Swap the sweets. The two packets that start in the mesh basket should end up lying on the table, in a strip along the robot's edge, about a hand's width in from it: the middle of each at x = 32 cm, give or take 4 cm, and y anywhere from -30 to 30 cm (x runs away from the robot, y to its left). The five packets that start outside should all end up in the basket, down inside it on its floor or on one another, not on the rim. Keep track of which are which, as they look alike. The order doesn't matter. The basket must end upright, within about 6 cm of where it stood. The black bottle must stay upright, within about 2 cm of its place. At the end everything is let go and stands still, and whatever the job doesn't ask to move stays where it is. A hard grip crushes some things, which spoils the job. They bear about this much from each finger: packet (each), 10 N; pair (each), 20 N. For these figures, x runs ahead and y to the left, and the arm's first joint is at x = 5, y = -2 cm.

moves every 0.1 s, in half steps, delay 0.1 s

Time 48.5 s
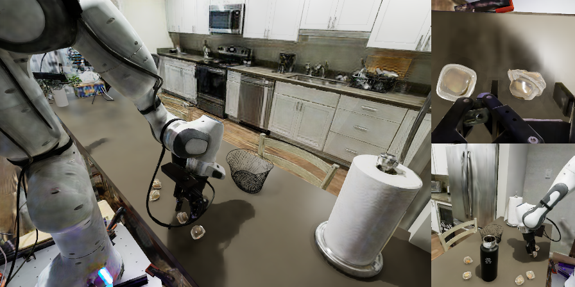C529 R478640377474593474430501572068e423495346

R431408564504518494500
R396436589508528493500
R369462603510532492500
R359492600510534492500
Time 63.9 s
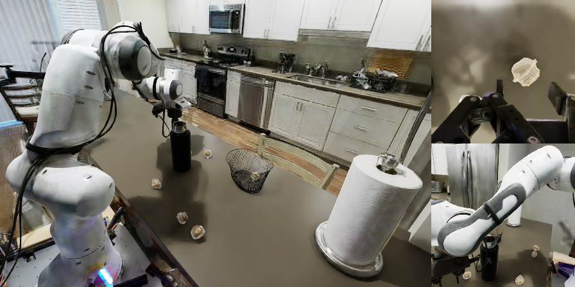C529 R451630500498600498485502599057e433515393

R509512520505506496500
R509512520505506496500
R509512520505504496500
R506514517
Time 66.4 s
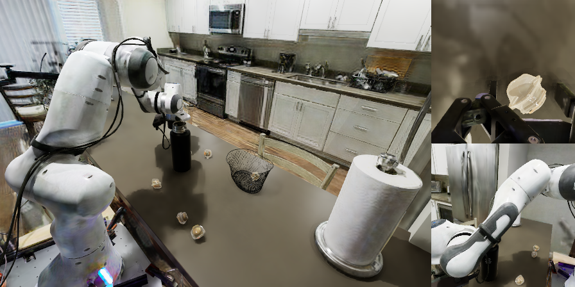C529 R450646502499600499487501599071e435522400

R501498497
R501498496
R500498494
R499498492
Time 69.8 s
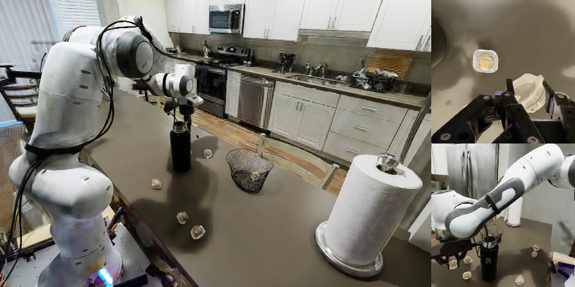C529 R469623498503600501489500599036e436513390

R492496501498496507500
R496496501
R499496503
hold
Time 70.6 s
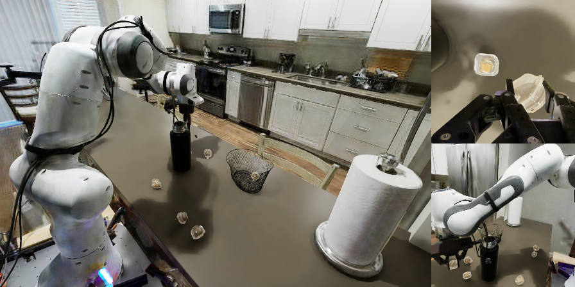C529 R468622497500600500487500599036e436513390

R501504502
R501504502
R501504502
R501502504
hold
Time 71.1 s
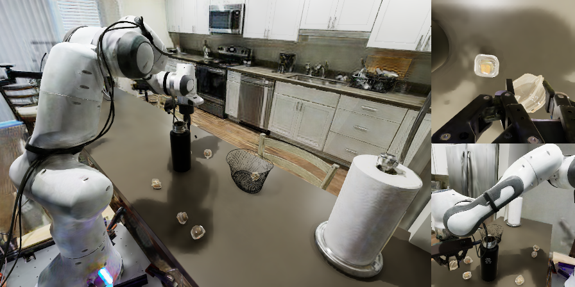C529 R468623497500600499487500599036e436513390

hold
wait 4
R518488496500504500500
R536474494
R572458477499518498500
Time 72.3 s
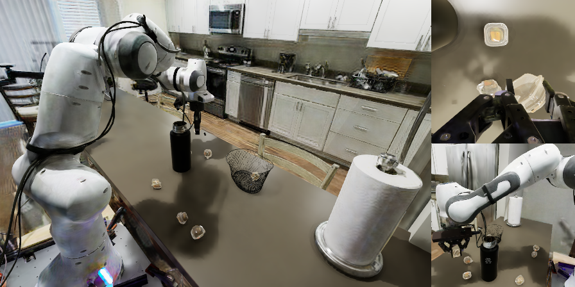C529 R484616493501600499501501600036e440513388

R623454391497566497500
R615464386497570497500
R611472381497572497500
R604484373497572497500
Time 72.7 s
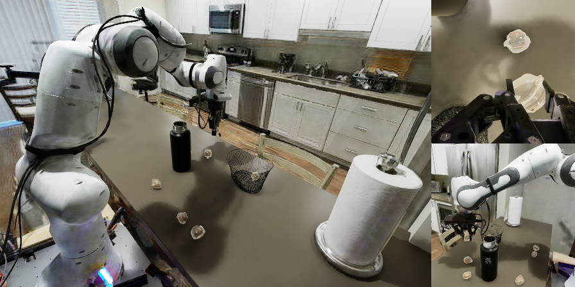C529 R506611478502600496533503594036e443511383

R601492369496572495500
R597502366498572494500
R592508364498572494500
R588520363500570494500
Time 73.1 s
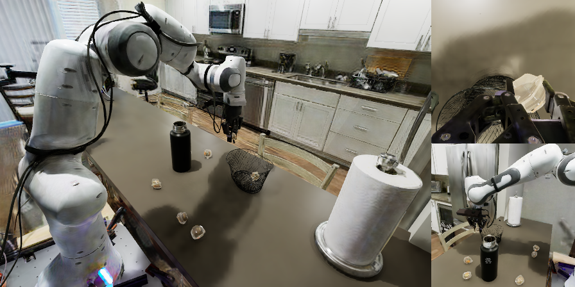C529 R525611460503600492564504577036e446510379

R586532364500568494500
R576550372502560493500
R566564379504554492500
R545582399506540492500
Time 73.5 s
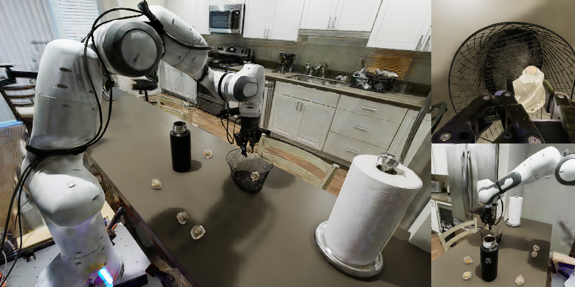C529 R540616439502599489585504552036e450510376

R527594414504530494500
R511600445504518494500
R501600472505510496500
R497590492505506496500
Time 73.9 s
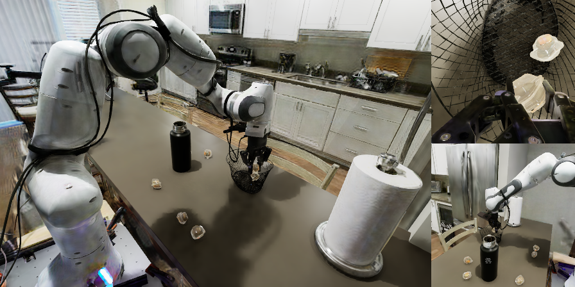C529 R545629426502599488592503540036e453511375

R498580501505504496500
R501562502505504496500
R501548502505504496500
R501528502505504496500
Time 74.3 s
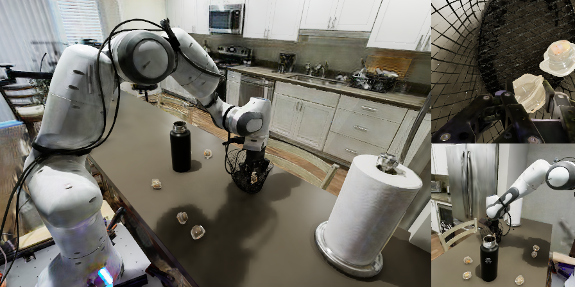C529 R545641425502599488592503539036e456515378

R501512502505504496500
R501502502505504496500
R501498502505502496500
R501498502505502496500
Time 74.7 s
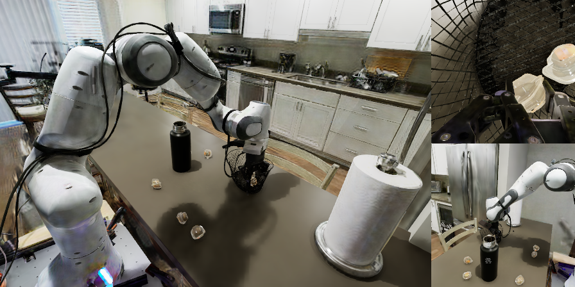C529 R545644425502599488592503539036e457516379

R501498502505502496500
R498498501505502496500
R497498497
R494496496
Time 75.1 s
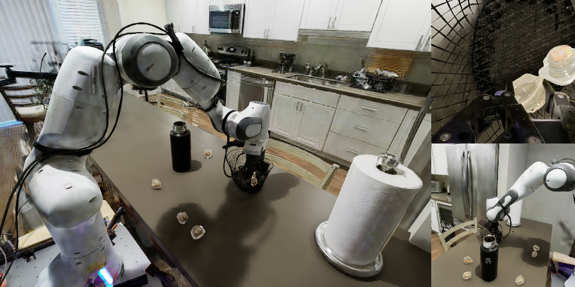C529 R546645426503599490592501539036e457516379

R494494496
R495492498
R497492497
R499496498
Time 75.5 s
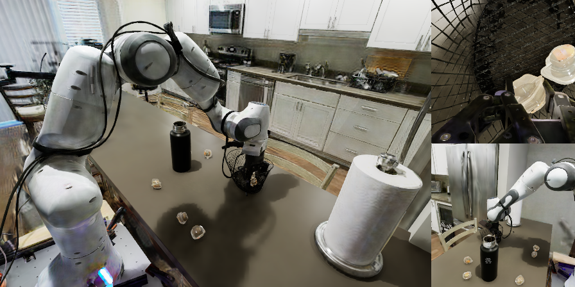C529 R545644426504599491592500538036e457515379

hold
hold
hold
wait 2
R503502501498500501513
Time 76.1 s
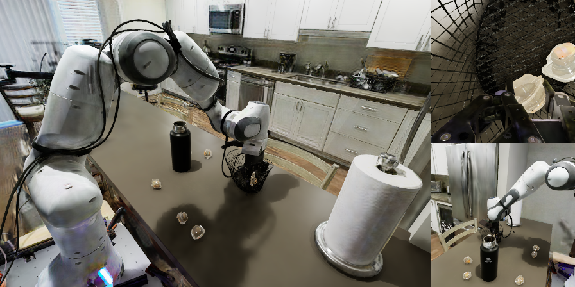C529 R545644425504600491592500538036e456515378

R503500501498500501513
R503500501498500501511
hold
R501480502
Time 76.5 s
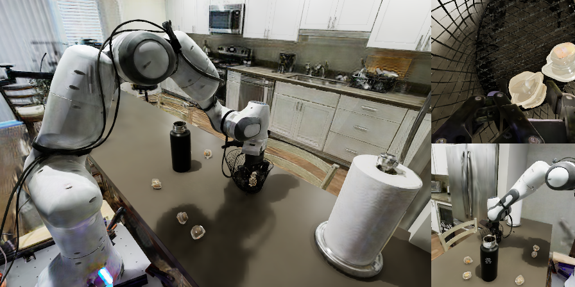C529 R545644425504600491592500538050e456515378

R501458504
R499412503
R496372501
R489352498
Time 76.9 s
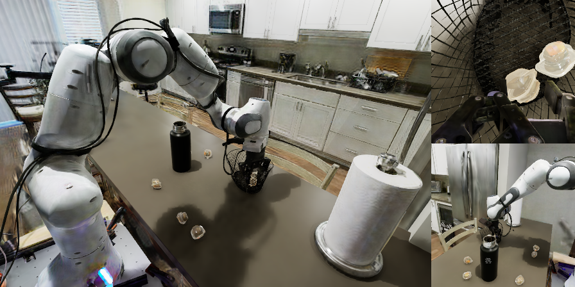C529 R546639426504600491592499538050e455513377

R483350493
R447374489496494501500
R416398485496490501500
R372424479497484503500
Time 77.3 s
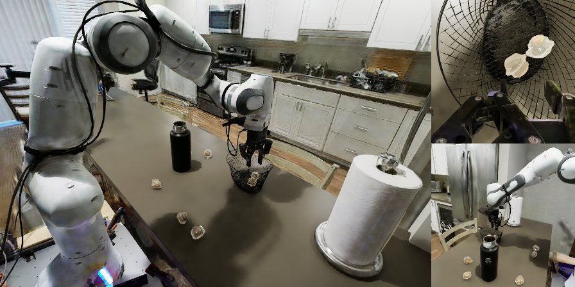C529 R543618428504600493592499539050e448507370

R336442475499482503500
R312456470499480503500
R298466467501478502500
R295476464501476502500
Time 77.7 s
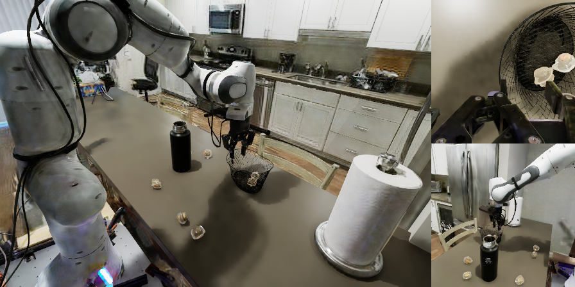C529 R523610429502600494589501547050e436500360

R298486461502476499500
R304496460504476499500
R309504463503478497500
R315516467505478496500
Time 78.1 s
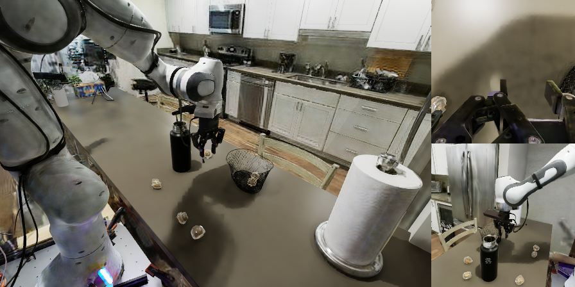C529 R493609426498600495582504557050e423495346

R319526472507478495500
R324544475509480497500
R329556477511480496500
R351576480509484497500
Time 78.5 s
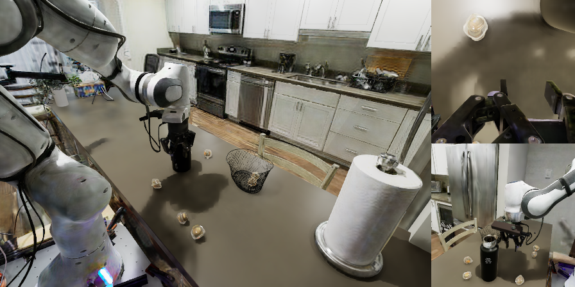C529 R465614424499600495575504566050e413496333

R373590481509486497500
R417588487508492497500
R452580491506496498500
R482550498
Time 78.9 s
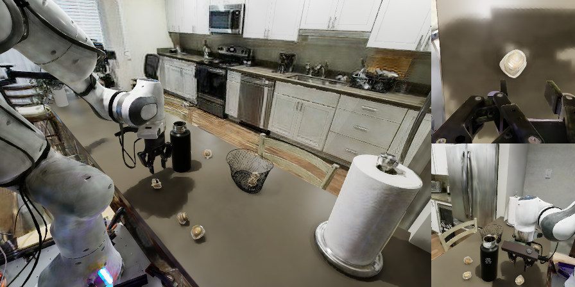C529 R446627421499600498569502572050e410496329

R498528505
R501512510
R501504510
R501502510
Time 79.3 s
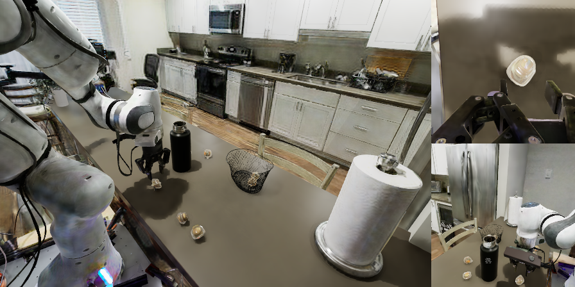C529 R445631420500600499569501572050e411496331

R501502510
R501502508
R502502506
hold
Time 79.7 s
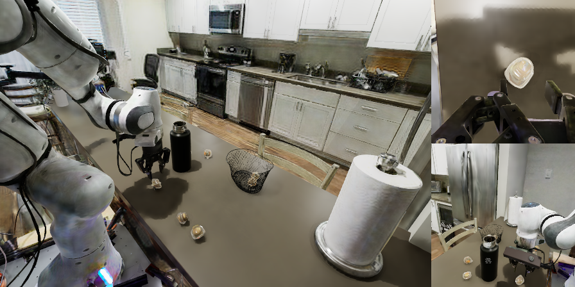C529 R445631421500600500569500572050e411496331

hold
hold
hold
hold
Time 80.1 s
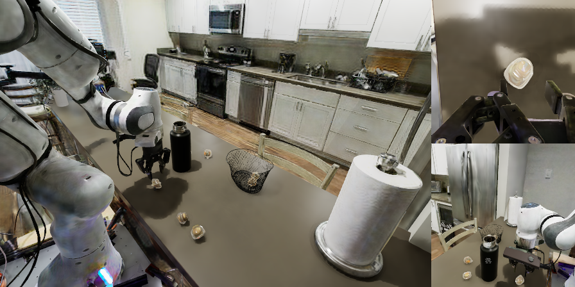C529 R445632421500600500569500572050e411496332

hold
hold
hold
hold
R494520496500498500522
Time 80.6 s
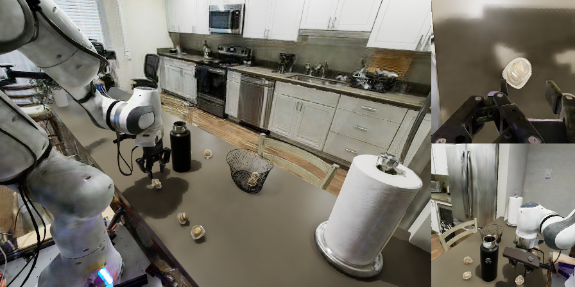C529 R445632421500600500569500572050e411496332

R492540494500498500522
R492562494500500500520
R493576492500500500510
R495572493
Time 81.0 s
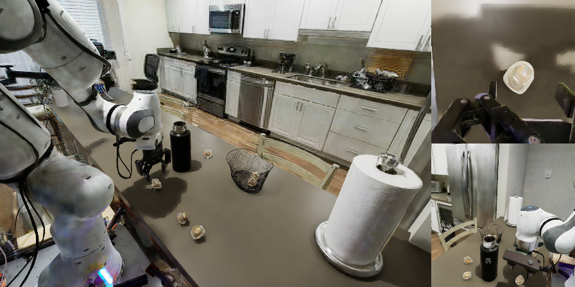C529 R444636421500600500569500572072e412495336

R496562495
R499540496
R499522498
R499510498
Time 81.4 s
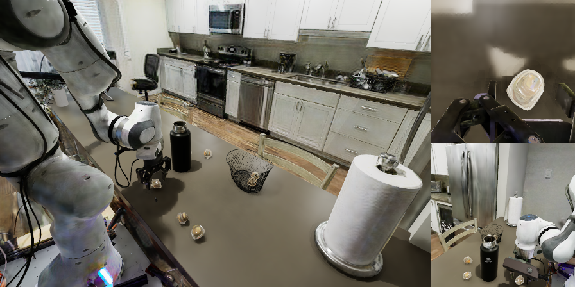C529 R444644421500600499569501572073e416495345

hold
hold
hold
hold
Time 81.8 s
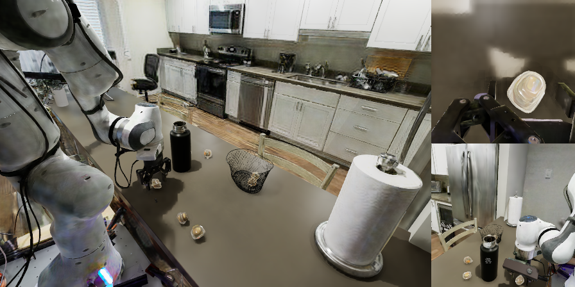C529 R444645421500600499569501572073e416495346

hold
hold
R499500496
R499500496
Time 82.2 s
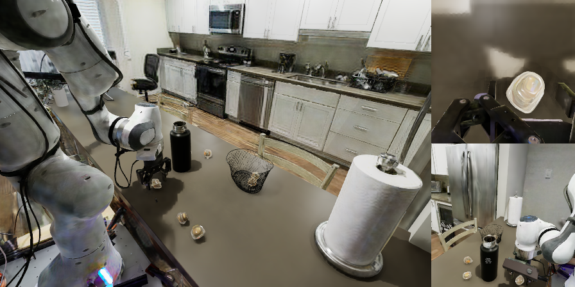C529 R444645421500600500569500572073e416495346

hold
hold
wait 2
R500496500500500500466
R500496500500500500466
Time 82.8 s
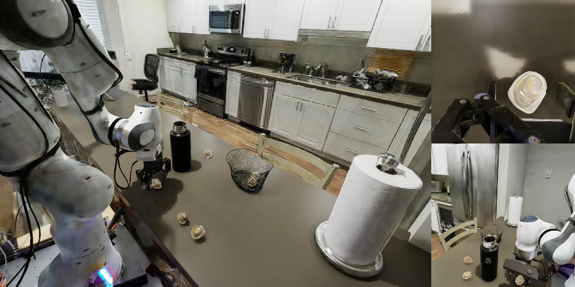C529 R444645421500600500569500572071e416495346

R500496500500500500469
R500496500500500500479
R500496500500500500489
hold
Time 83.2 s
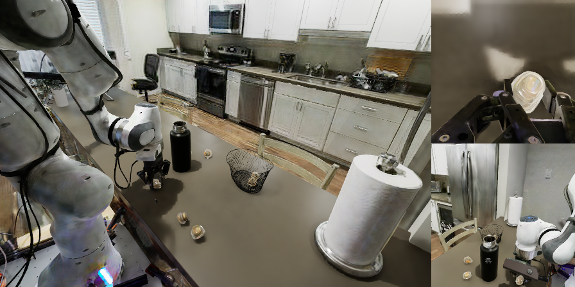C529 R444645421500600500569500572039e416495346

R508482487
R516466473
R543434453
R569406436
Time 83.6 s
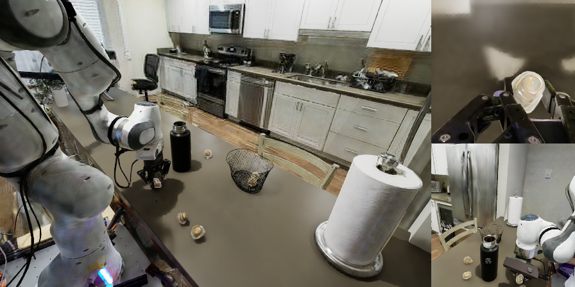C529 R445643420500600500570500571038e415495342

R605388430
R628382430
R648390444500494500500
R660402461498494501500
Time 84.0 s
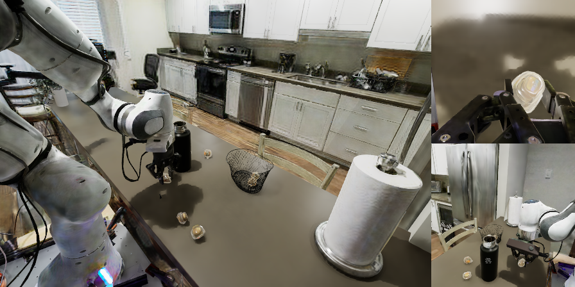C529 R459629412500600501571499570038e408497328

R671422480496494501500
R681440496494494502500
R687460513491494503500
R693478526489494504500
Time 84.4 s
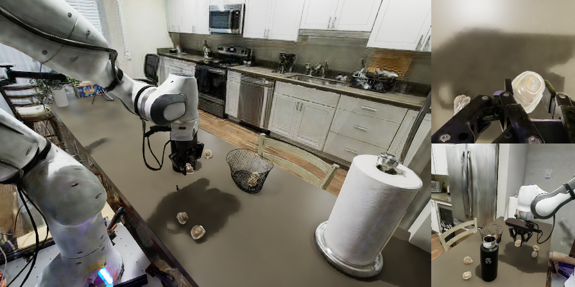C529 R482615409502600505571495570038e408497327

R697494543487492505500
R699506555487492507500
R693518574488494508500
R687528592488496508500
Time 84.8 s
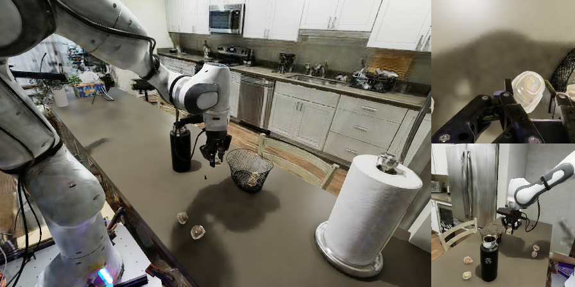C529 R508609414504600505571494571038e421496341

R665538610490496508500
R645546623490494508500
R607550613490494508500
R575548601492494507500
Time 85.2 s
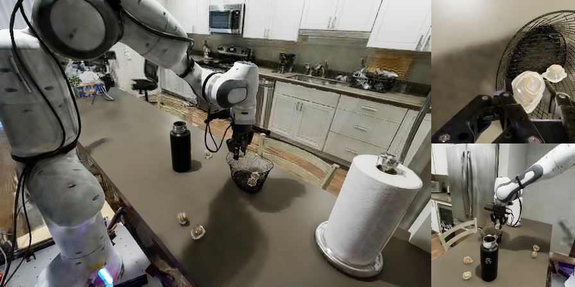C529 R530610428503600503571496570038e437500360

R545540569494494506500
R527530539494496506500
R516520516494496506500
R510516505496498506500
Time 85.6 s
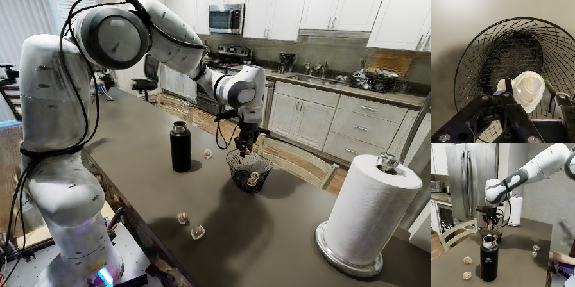C529 R536614439503600502570497571038e445505370

R507516502496498506500
R504518501496498506500
R506518500496496506500
R507514502
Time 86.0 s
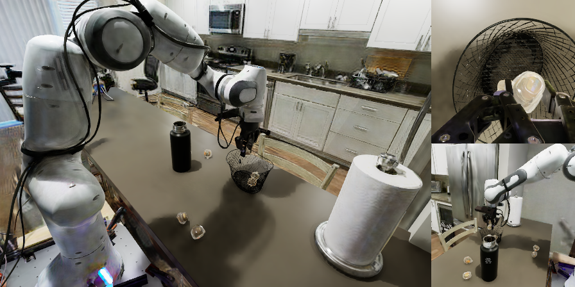C529 R537614439501600501570499571038e446506371

R506508500
R504502501
hold
R497496499
